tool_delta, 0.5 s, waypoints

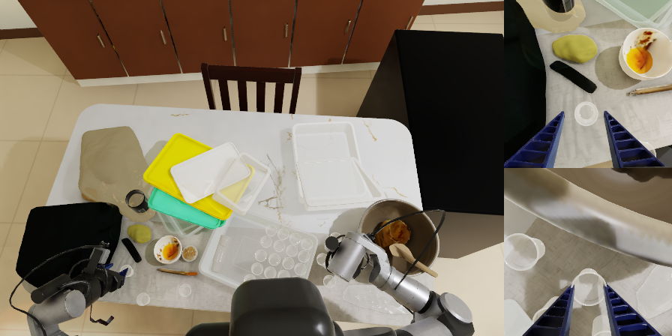R 286 1177 212, 20 97 16, 62 0 -79, 38. L -457 1118 189, 17 82 55, 96 -1 -28, 52. Camera 1215, -2 90 44, 100 2 0

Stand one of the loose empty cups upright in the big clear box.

R498488461503500490497 L500500500500500500499
